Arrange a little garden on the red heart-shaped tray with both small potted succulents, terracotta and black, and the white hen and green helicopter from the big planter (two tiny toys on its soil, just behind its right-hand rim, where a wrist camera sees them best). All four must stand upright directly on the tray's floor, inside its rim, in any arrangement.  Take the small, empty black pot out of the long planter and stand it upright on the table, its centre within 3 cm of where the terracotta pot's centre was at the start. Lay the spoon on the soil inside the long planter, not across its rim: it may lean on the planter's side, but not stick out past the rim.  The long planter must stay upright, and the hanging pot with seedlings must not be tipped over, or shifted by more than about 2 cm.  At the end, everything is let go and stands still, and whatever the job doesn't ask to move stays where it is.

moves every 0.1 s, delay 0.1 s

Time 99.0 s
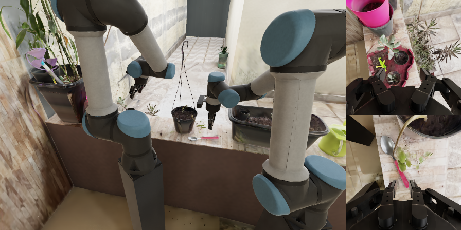C533 R552658458502600506526493596028 L441634508462591518543500590075

R507521502497481505500
R507522501497481505500
R507522501497481505500
R506518501498485504500
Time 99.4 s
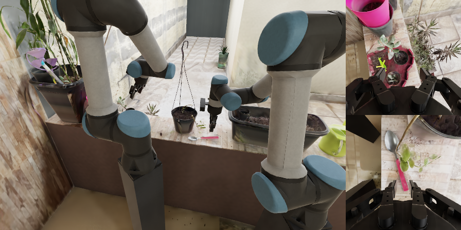C533 R554663459498600504510496599028 L441634508462591518543500590075

R504517500498486504500
R503516500498488503500
R503516500498489503500
R502515500498489503500
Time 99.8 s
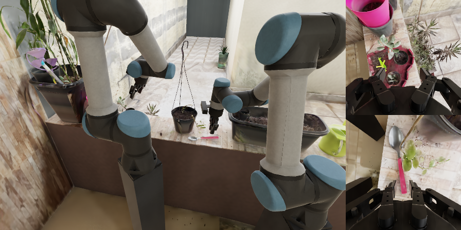C533 R554667459494600502499498600028 L441634508462591518543500590075

R502514500498490503500
R502513499498491502500
R502512499498493502500
R502511499498496501500
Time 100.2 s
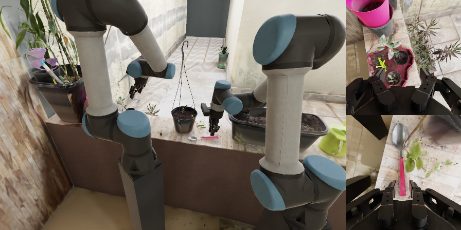C533 R554670459492600500490499600028 L441634508462591518543500590075

R501510500
R501509500
R501508500
R501507500500499501500
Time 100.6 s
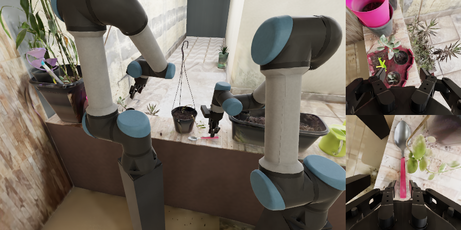C533 R554672459492600499488500599028 L441634508462591518543500590075

R501506500
R501506500
R501506500
R501506500
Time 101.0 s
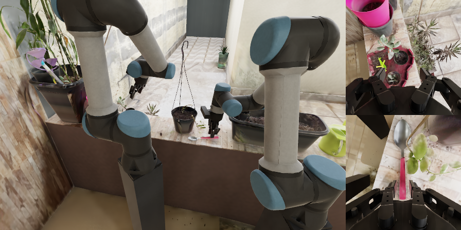C533 R554673459492600499487500599028 L441634508462591518543500590075

R501505499
R501505499
R501505499
R501505499
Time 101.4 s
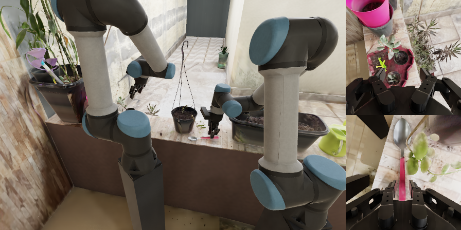C533 R554674460492600499487500599028 L441634508462591518543500590075

R501505499
R500505499
R500505499
R500505499
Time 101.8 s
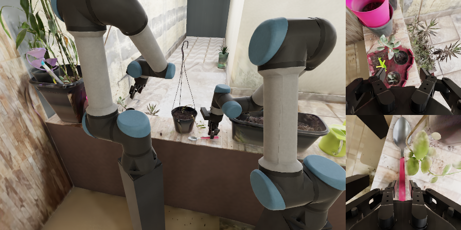C533 R554675460492600499487500599028 L441634508462591518543500590075

R500504498
R501503498
R501502498
R501502498
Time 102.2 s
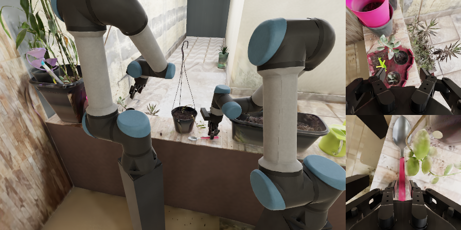C533 R554676460492600499487500599028 L441634508462591518543500590075

R500501499
R500501499
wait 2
R501500500500500500472
R501500500500500500472
R501500500500500500472
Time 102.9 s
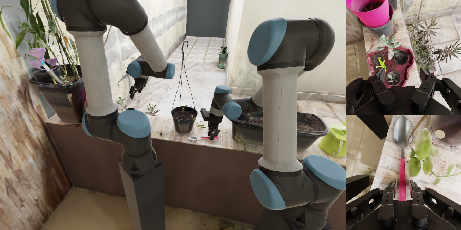C533 R554676459491600499487500599027 L441634508462591518543500590075

hold
R500500500500499500487
R500499500500499500487
R500499500500499500487
hold
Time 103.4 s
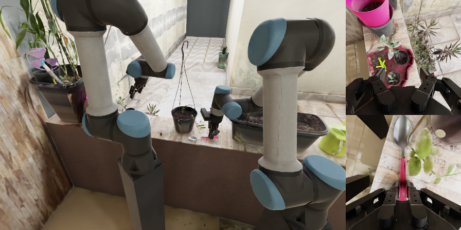C533 R554676459491600499487500599014 L441634508462591518543500590075

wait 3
R500490499
R500480498
R499466491498498500490
R498453485498496501490
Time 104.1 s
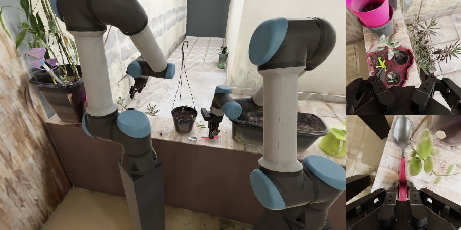C533 R554674458491600498487501599014 L441634508462591518543500590075

R499439483497494502490
R501428482497493502490
R506420490497494502490
R511416498497495502490
